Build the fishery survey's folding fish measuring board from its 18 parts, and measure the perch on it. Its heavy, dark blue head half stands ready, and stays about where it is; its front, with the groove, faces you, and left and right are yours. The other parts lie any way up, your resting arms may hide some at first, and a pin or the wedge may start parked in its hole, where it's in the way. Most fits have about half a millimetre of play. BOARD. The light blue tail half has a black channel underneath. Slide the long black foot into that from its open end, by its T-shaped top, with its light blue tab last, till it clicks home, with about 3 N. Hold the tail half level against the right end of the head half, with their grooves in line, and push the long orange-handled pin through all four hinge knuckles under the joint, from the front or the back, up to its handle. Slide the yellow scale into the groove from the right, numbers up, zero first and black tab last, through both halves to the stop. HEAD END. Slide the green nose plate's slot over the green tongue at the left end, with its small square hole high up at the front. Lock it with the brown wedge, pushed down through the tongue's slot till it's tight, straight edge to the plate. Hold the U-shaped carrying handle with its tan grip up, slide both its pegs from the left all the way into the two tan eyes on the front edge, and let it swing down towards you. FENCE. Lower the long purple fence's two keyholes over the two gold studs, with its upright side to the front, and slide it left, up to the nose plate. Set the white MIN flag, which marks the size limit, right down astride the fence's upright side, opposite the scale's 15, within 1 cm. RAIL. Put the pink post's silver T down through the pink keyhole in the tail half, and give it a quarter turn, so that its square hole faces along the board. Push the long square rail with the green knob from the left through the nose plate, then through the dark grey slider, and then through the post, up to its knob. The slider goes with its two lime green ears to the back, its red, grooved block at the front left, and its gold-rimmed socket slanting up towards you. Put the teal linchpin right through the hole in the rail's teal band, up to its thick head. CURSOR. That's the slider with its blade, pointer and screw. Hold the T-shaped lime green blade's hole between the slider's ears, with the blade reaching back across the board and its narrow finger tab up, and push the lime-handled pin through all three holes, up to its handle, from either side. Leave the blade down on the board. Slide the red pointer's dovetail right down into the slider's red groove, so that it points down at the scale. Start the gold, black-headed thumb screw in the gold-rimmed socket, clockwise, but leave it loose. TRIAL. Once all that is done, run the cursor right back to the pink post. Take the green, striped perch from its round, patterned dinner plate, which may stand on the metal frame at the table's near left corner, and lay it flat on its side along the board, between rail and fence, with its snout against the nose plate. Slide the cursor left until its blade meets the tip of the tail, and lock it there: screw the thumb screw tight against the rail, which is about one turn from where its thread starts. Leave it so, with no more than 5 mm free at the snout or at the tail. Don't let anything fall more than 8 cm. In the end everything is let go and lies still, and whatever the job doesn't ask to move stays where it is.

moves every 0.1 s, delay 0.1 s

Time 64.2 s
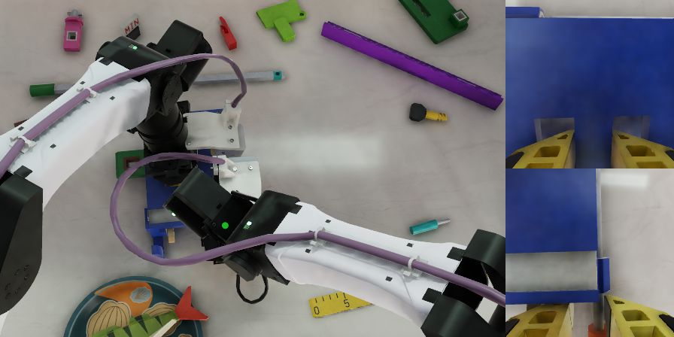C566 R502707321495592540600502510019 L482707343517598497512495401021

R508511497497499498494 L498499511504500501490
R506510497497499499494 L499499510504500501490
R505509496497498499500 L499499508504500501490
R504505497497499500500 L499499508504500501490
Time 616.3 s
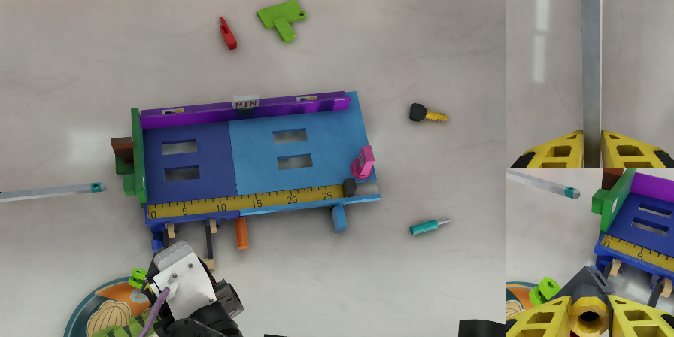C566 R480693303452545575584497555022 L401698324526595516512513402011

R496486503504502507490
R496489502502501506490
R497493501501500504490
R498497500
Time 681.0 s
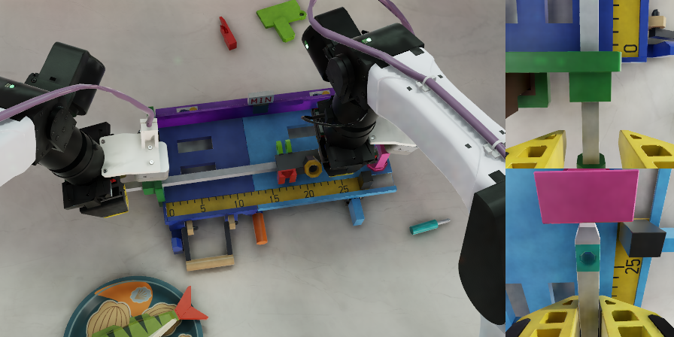C566 R535697342499600500515500401010 L463698331532595504515499401035

R500501500
hold
hold
R498501500
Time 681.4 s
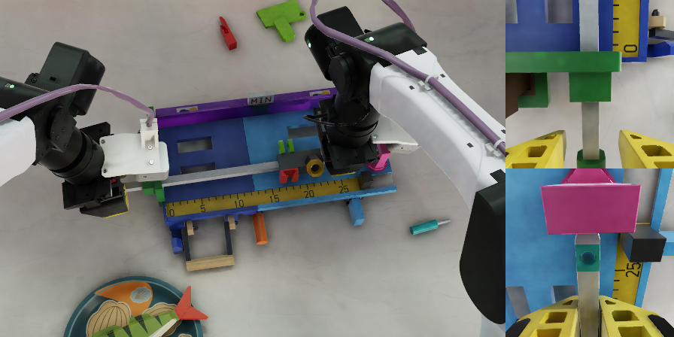C566 R536697342499600500515500401010 L463698331532595504515499401035

R497501499
R497501499
R497501499
R497501499
R497501499
R497501499
R497501499
R497501500
R498501500
hold
R500501500
R501501500499500502500
R503500501
R504500502
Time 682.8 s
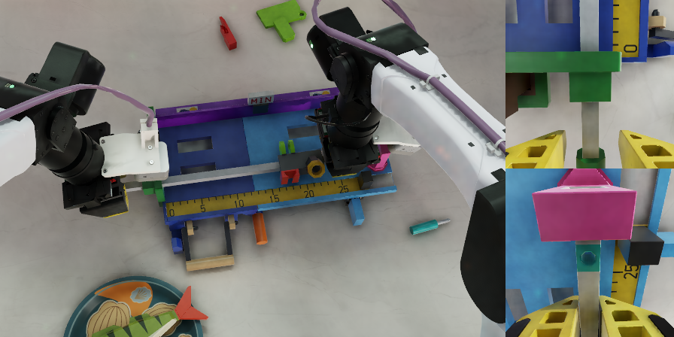C566 R536698342498600499515499401010 L463698331532595504515499401035

R504500501
R504499501
R505499502
R505498502
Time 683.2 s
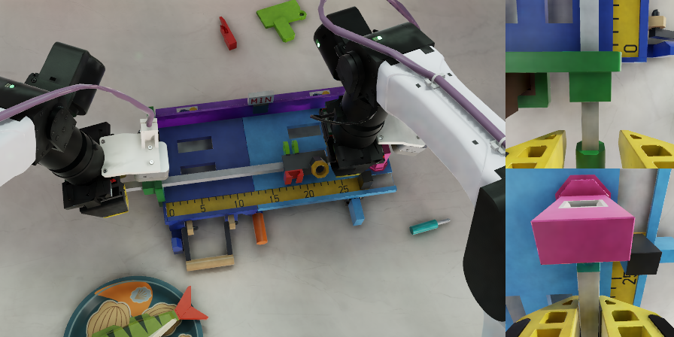C566 R537698342497600497515498401010 L463698331532595504515499401035

R506498502
R507498502
R507498502
R506498502
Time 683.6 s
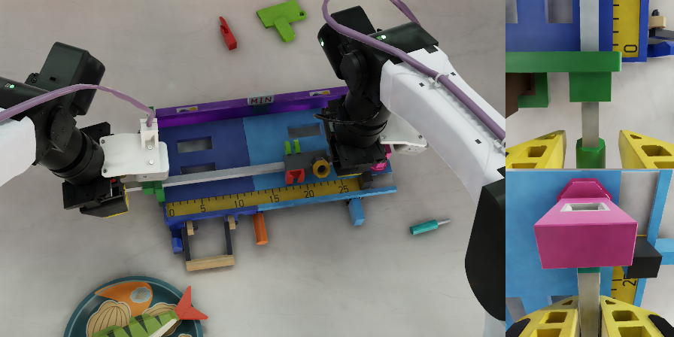C566 R538698342495600497515498401010 L463698331532595504515499401035

R505498502
R505498502
R505498502
R505498502
R505499502
R504499501
R503499501
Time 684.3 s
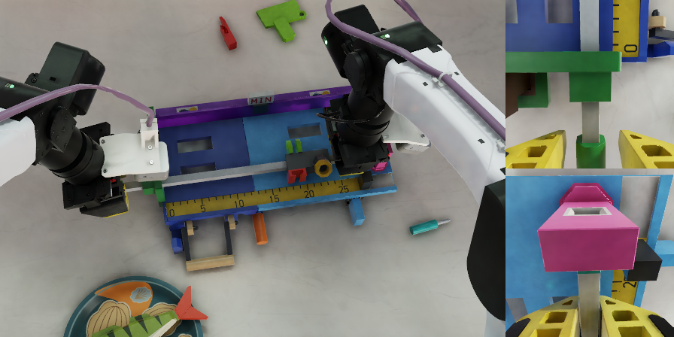C566 R539698342495600497515498401010 L463698331532595504515499401035

hold
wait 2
R502499501502500496500
R504499501502500494500
R508499502502500492500
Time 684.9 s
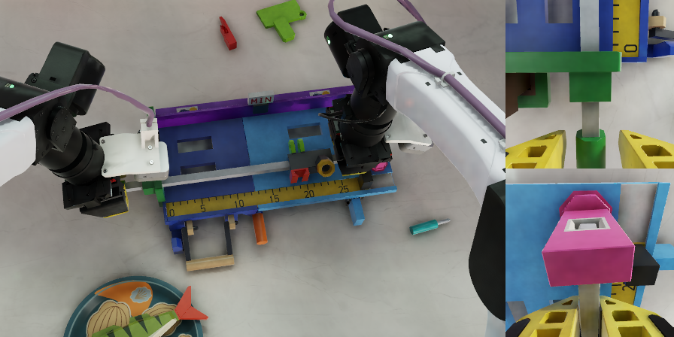C566 R540698342496600498515498401010 L463698331532595504515499401035

R510500502502501490500
R511500501502501489500
R510499501502501489500
R510499500502501488500
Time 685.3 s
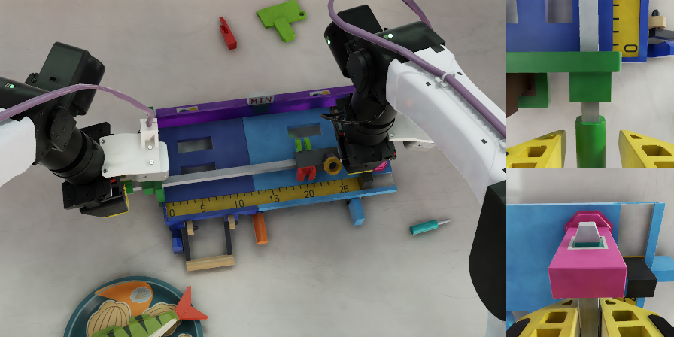C566 R542698343502600500515500401010 L463698331532595504515499401035

R510499500501501488500
R511499500501501488500
R511500500501501488500
R509500500501501490500
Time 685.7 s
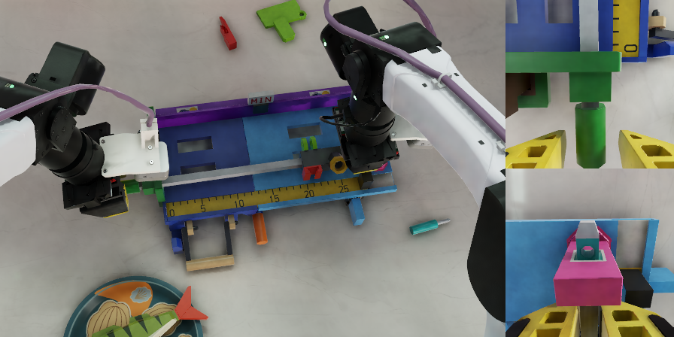C566 R544698344509600502516500401010 L463698331532595504515499401035

R507500500500501491500
R506500500500501493500
R506500500500502493500
R505500500500502493500
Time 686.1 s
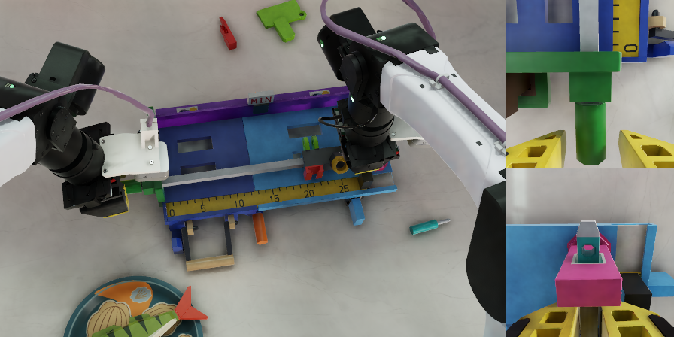C566 R545698344511599503516501401010 L463698331532595504515499401035

R505500500500502494500
R504500500499501495500
R503501500499501497500
R503501500499501497500
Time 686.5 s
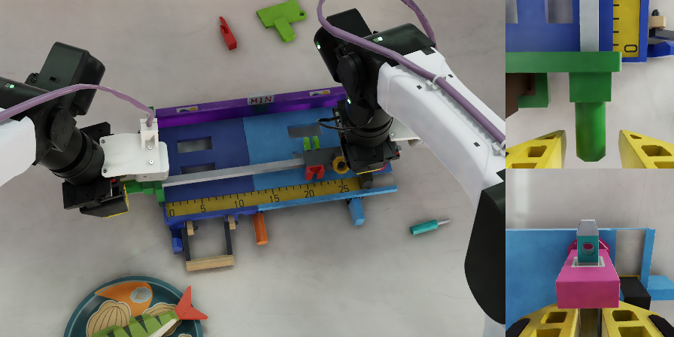C566 R545697344515599503516501401010 L463698331532595504515499401035

R503501500
R502501500
R502502500
R502501500
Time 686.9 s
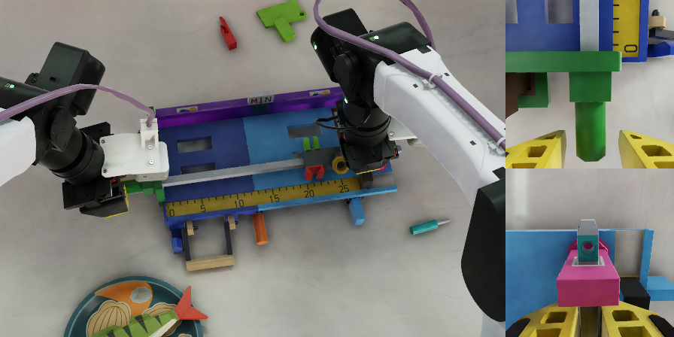C566 R545697344517599503516500401010 L463698331532595504515499401035

R501502500
hold
R500501500499500500514 L494492500501499501500
R500501500500500500514 L489484500
R497502501500500502508 L486472499
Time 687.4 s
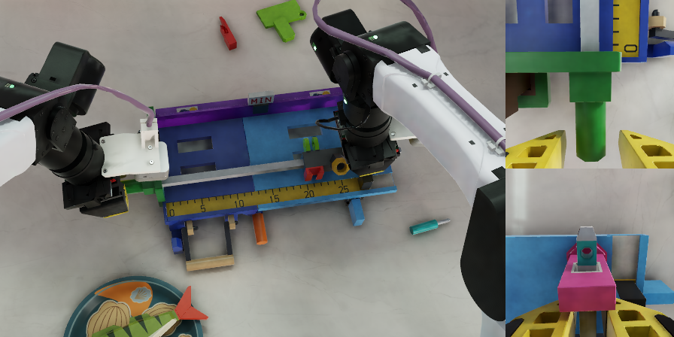C566 R547697343520598503516499401019 L463697331532595504515499401035

R493505501500500505500 L482462497
R493497501500500505500 L479464494501491501500
R494489501500500504500 L478468491501484501500
R494479501500500504500 L477474490501478500500
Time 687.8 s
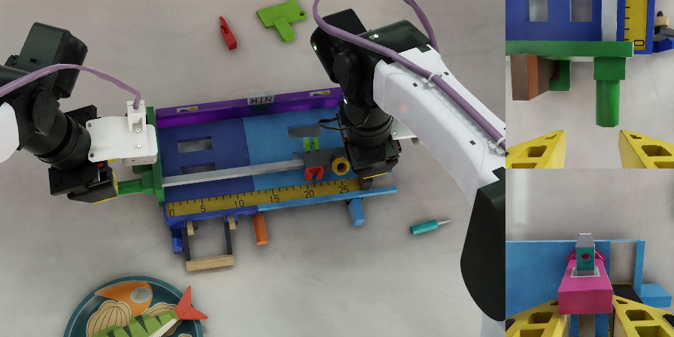C566 R547696343521598503516499401023 L459690334533594508519502402035

R494472500500500504500 L476480491500473500500
R495469497499500504500 L473485490500471501500
R496469494498500503500 L473487492500469501500
R495468505500501506527 L474487495501470500500
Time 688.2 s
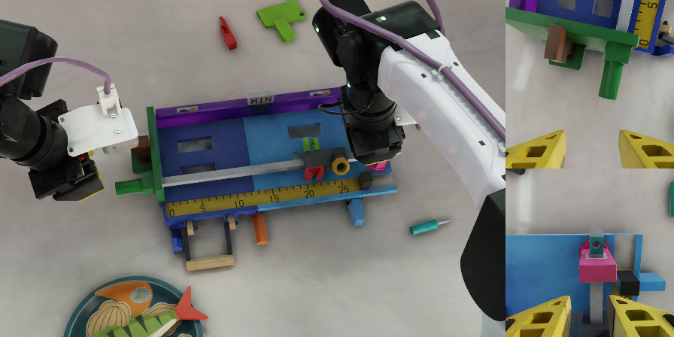C566 R547688345520598505516502401023 L454684332532593516539503408035

R494469517503501509527 L475486498503471499500
R494478518503501509513 L479489500503476500500
R499491523500499514500 L480489501504476499500
R503499527497497519500 L480488502505475499500
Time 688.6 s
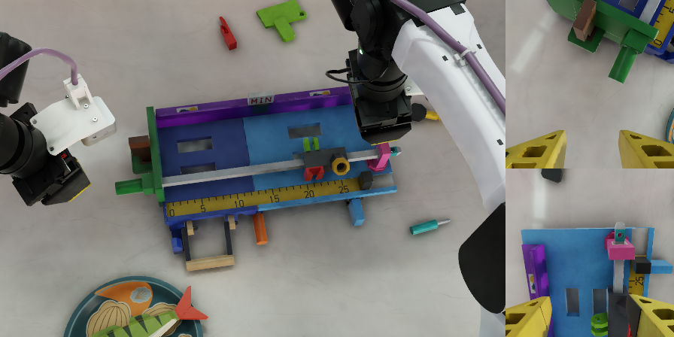C566 R546677351516598511514509401050 L449681331529593523559502419035

R501501525497497519500 L481490501505478499500
R506508524496495522500 L479487502506476498500
R506514521494493525500 L478486503507474498500
R510522521494493528500 L476485503507472497500
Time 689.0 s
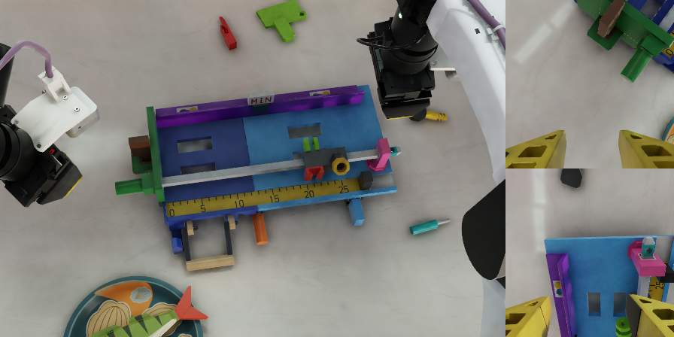C566 R551677360502600509512509401050 L446678331527592530573501432035

R515528521495494529500 L476484504508472497500
R507522513496494525500 L480486504507476497500
R502524510498494524500 L480487504507477497500
R500527508499494524500 L479487504507476497500
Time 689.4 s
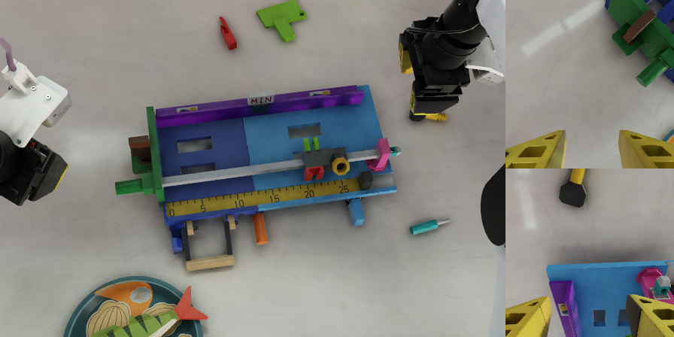C566 R562686364483599500510502401050 L441675331523590538586500449035

R498525507500495522500 L480488503507478497500
R497531502499496519500 L484490503506484499500
R496532499498498515500 L488493503506489500500
R492528498499498513500 L490495503505492501500
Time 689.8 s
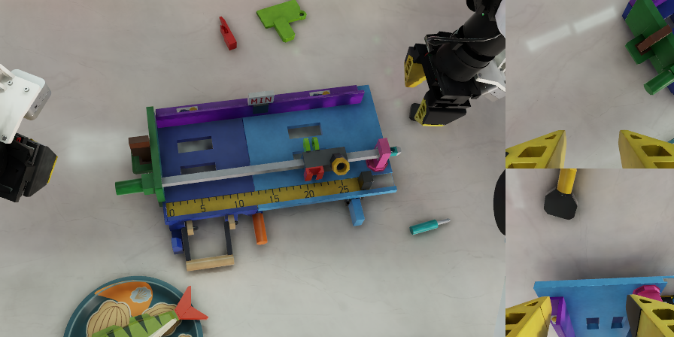C566 R565694363470595493513497401050 L439673331520588543592498462035

R488523503502498511500 L490495503505493501500
R486521507504499510500 L490495503505494502500
R486518509504499509500 L492495502504495502500
R486515510505499508500 L495496502503497501500
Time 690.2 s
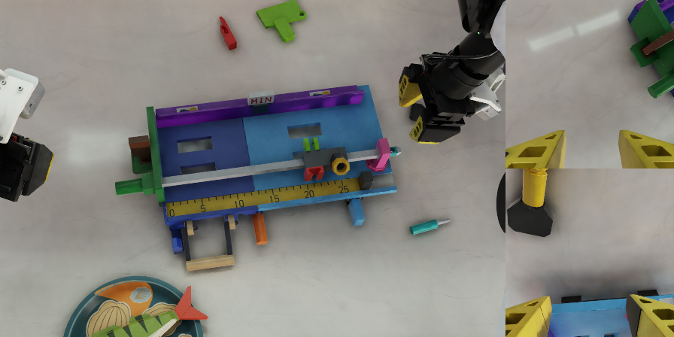C566 R564701360467594489514494401050 L437672331518587546594498466035

R486512510505499507500 L497498501
R487513507504500507500
R487512507503500507500
R487512507503500507500
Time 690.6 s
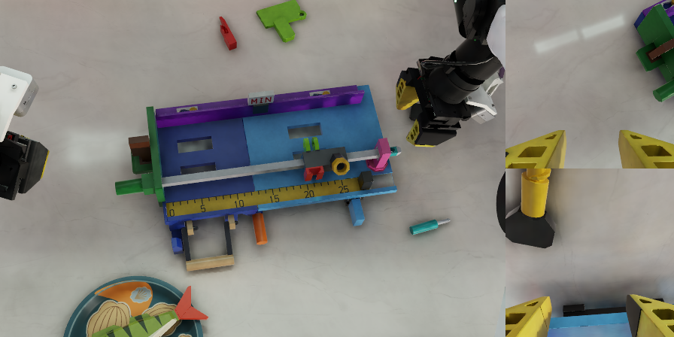C566 R564704360466594490514495401050 L436672332516586548595500468035

R486512508504500507500
R486511506503500507500
R486509506502500507500
R486505507503500507500
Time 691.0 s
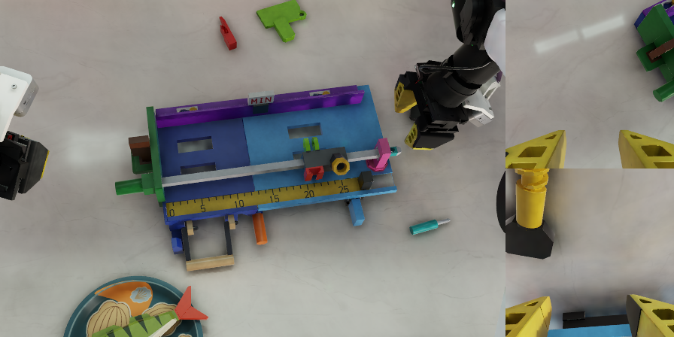C566 R564706361466594491514495401050 L436672332516586548595500468035

R486505507503500507500
R486505506503500507500
R486504506502500507500
R487504504502500507500
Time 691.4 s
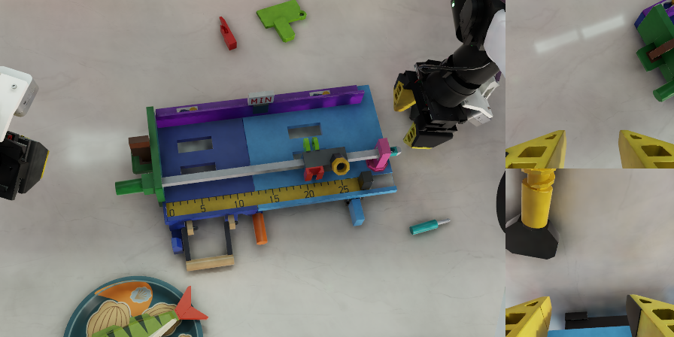C566 R563706361465593492514497401050 L436672332516586548595500468035

R490502503501500505500
R494501502501500503500
R497500501
hold
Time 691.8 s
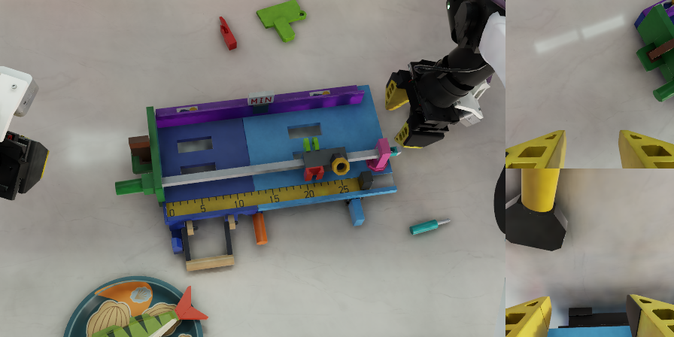C566 R561707362461592493515499401050 L436672332516586548595500468035

hold
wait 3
R498500499
R495500499
R493499498
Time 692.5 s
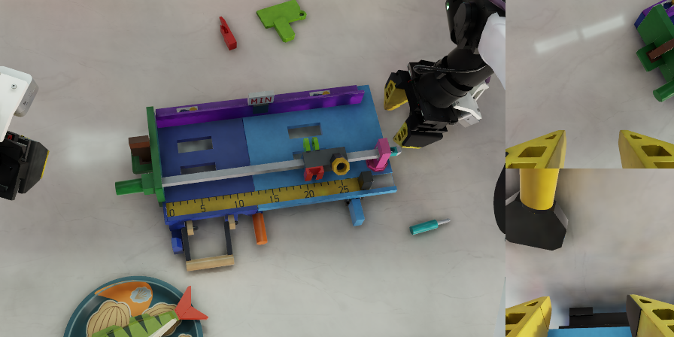C566 R560707362460591493515499401050 L436672332516586548595500468035

R492498499
R493497499
R494495501
R494493500
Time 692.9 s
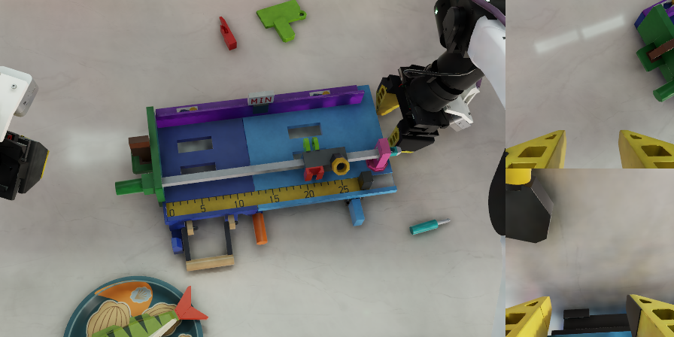C566 R557709361460591491515497401050 L436672332516586548595500468035

R494492501
R493491500503501500500
R493488501504501500500
R491486501504501500500
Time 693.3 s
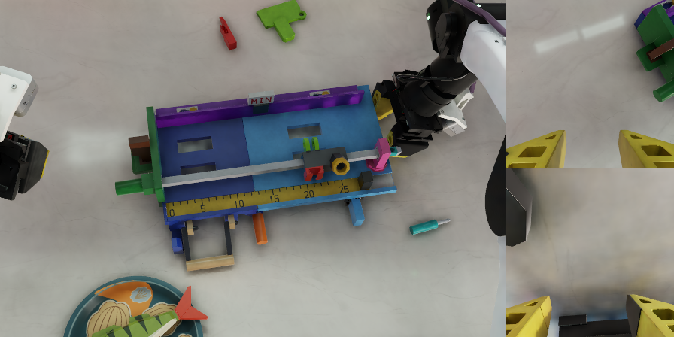C566 R556711360461591490514495401050 L436672332516586548595500468035

R489483501504501500500
R486481501505501501500
R484481500505501501500
R481481498504501501500
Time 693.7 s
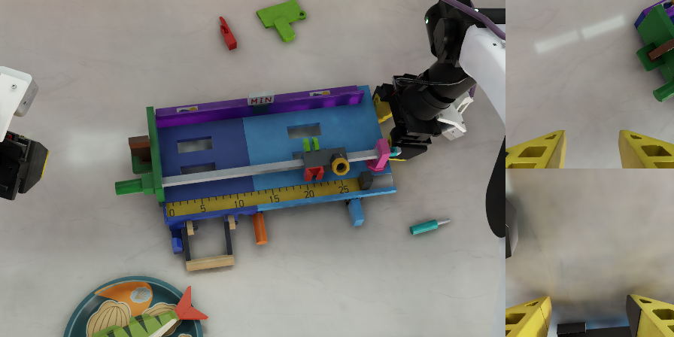C566 R556712359462592491513495401050 L436672332516586548595500468035

R479481497503500502500
R478481497503500503500
R478481497502500504500
R478481497502500504500
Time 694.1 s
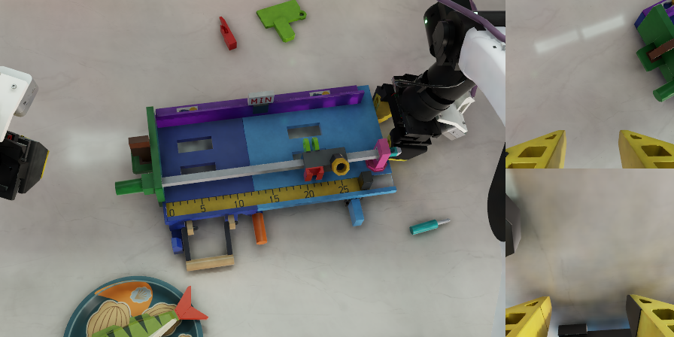C566 R556712359464593493512497401050 L436672332516586548595500468035

R478481497501499504500
R478481497501499505500
R478481497501499505500
R478481497501499505500
R478481497501499505500
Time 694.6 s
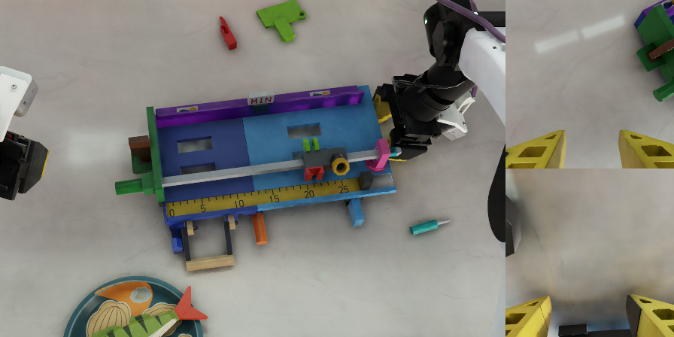C566 R556712359464593493511497401050 L436672332516586548595500468035

R478481497501499505500
R479481497501500505500
R480481497501500505500
R481481498501500506500
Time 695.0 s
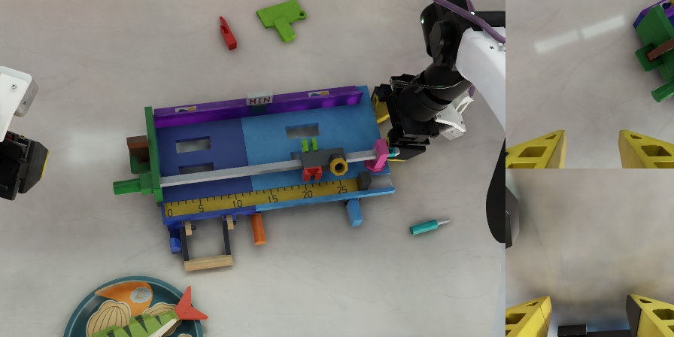C566 R556712359465593493512497401050 L436672332516586548595500468035

R481481498501500506500
R481481498501500506500
R481481498501500506500
R481481498501500506500
R481482498501500506500
R481481498501500506500
R481481498501500506500
R481481498501500506500
R500500500500500500500
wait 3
R496498500
R494498500
R491497500
R489496500
R489496499
R488495499
R487495499
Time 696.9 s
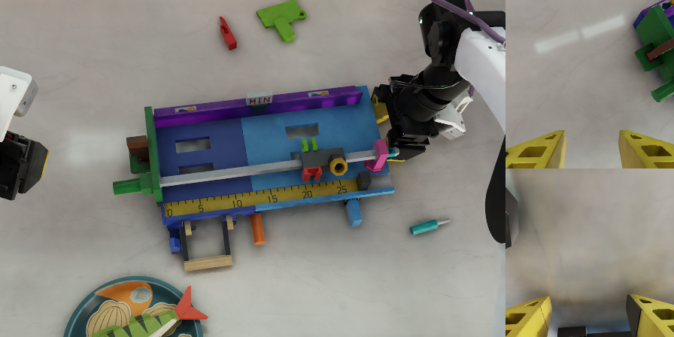C566 R556712359466594493512497401050 L436672332516586548595500468035

R486495499
R485495499
R485494499
R484494499
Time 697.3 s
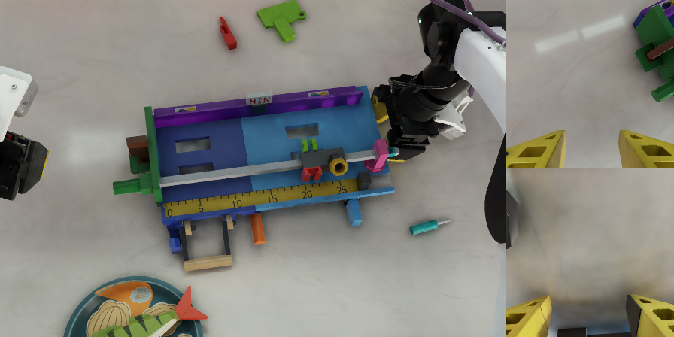C566 R556712359467594493512496401050 L436672332516586548595500468035

R483494499
R483494499
R482494499
R481493499
R481493499500500503500
R480493499500500503500
R479493499500500503500
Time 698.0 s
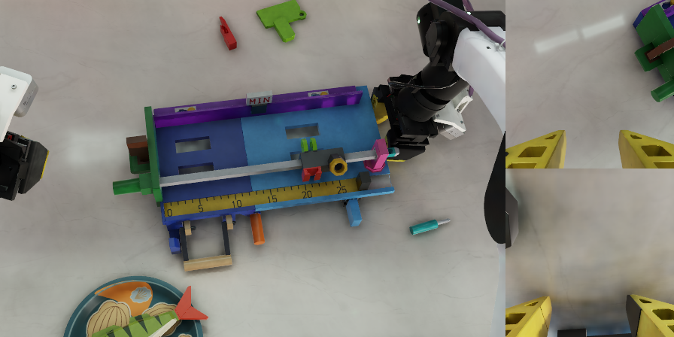C566 R556712359468595493512496401050 L436672332516586548595500468035

R479493498500500504500
R478493498500500504500
R478493498500500504500
R478493498500500505500
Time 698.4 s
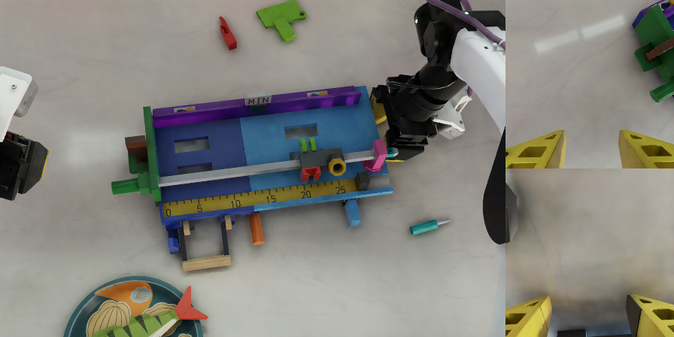C566 R555712359469595493512496401050 L436672332516586548595500468035

R478492498500500505500
R478492498500500505500
R478492499500500505500
R478492499500500505500
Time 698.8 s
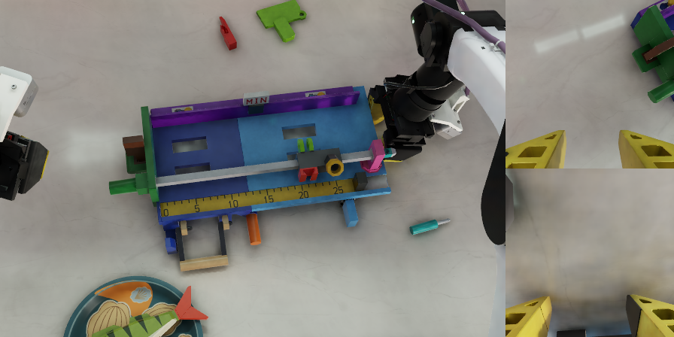C566 R555712359469595492513496401050 L436672332516586548595500468035

R479492499500501505500
R480492499500501505500
R481492499500501505500
R481492499501501505500
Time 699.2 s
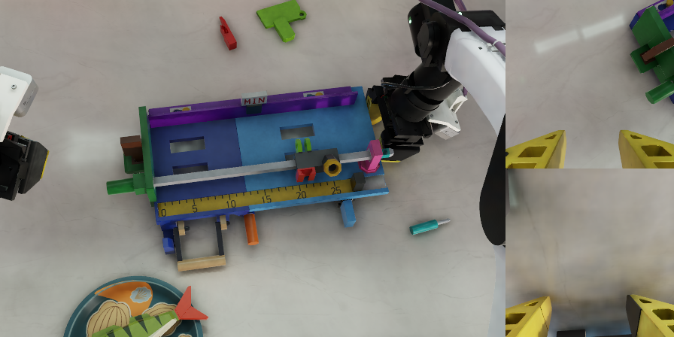C566 R554712359470595492513496401050 L436672332516586548595500468035

R481492499501500505500
R481492499501500505500
R481492499500500505500
R481492499500500505500
R481492499500500505500
R481492499500500505500
R481492499500500505500
R481492499500500505500
R481492499500500505500
R500500500500500500500
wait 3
R496499500500500502500
R493498500499500504500
R490497500499500506500
R487496500499500508500
R487496500499500508500
R486496500499500508500
R486496500499500508500
R485496500499500509500
R484496500499500509500
R484496500499500509500
R483496500499500509500
R482496500499500509500
R482496499499500510500
R481496499499500510500
R481496499499500510500
R480496499499500510500
R479496499499500510500
R479496499499500511500
R478496499499500511500
R478496499499500511500
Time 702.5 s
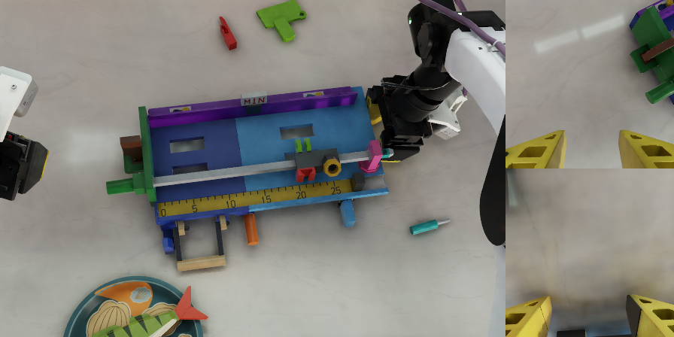C566 R554712359469595492512496401050 L436672332516586548595500468035

R477496499499500511500
R477496499499500511500
R477496499499500511500
R477496499499500511500
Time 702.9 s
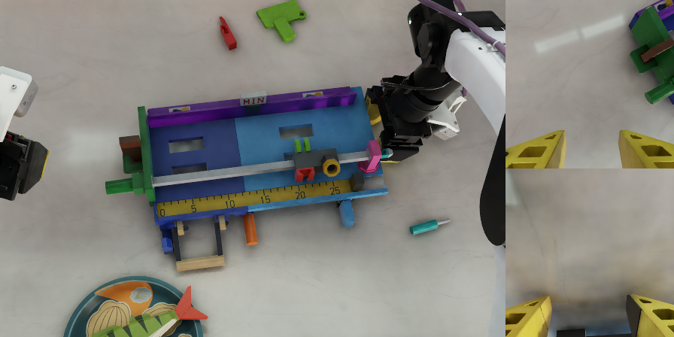C566 R553712359469595492512496401050 L436672332516586548595500468035

R477495499499500510500
R477496499499500510500
R478495499499500510500
R478495499499500510500
R478495499499500510500
R478495499499500510500
R478495499499500510500
R478495499499500510500
R478495499499500510500
R478495499499500510500
R478496499499500510500
R478495499499500510500
R478495499499500510500
R500500500500500500500
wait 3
R495499499
R492499499500500499500
R489498498
R486498498
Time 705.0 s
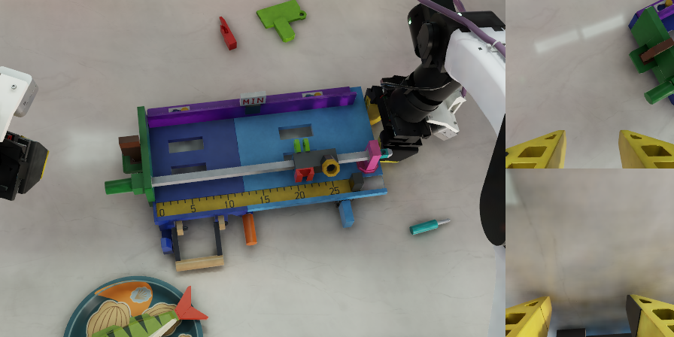C566 R553712359468595492512496401050 L436672332516586548595500468035

R486498498
R486498498
R485498498
R484498498
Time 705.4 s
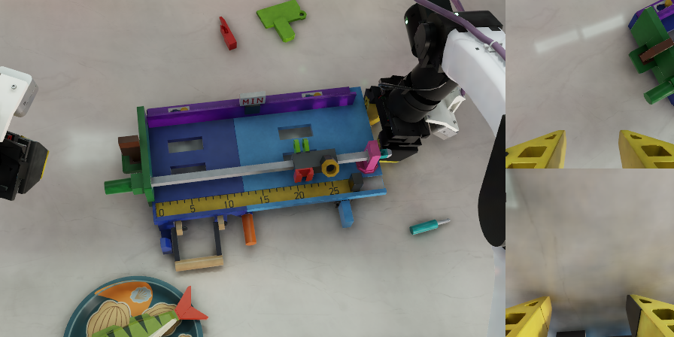C566 R553713358471595493513496401050 L436672332516586548595500468035

R484498498
R484498498
R483498498
R482498498
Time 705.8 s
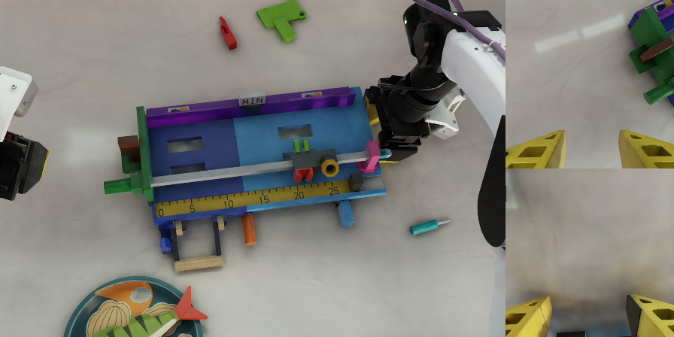C566 R553713358471596493512496401050 L436672332516586548595500468035

R482498498
R481498498
R481498498
R481498498500500503500
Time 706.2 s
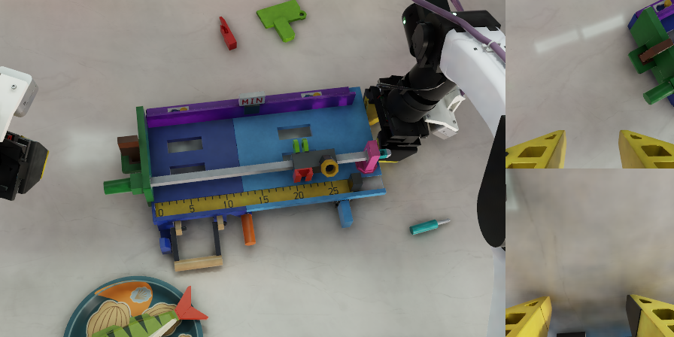C566 R553713358472596493512496401050 L436672332516586548595500468035

R480498498500500503500
R480498497500500503500
R479498498500500504500
R479498497500500504500
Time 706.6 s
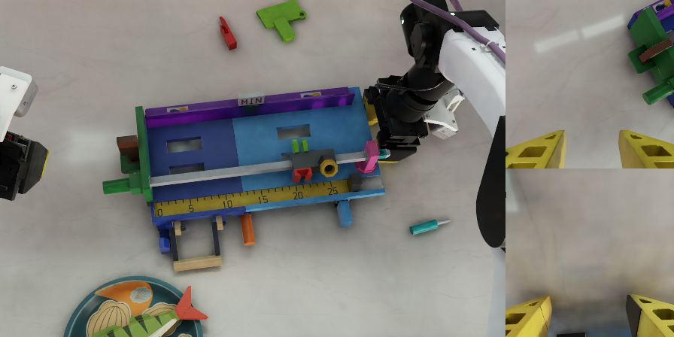C566 R553713358473596493512496401050 L436672332516586548595500468035

R479498498500500504500
R479498498500500504500
R479497498500500504500
R479498498500500505500
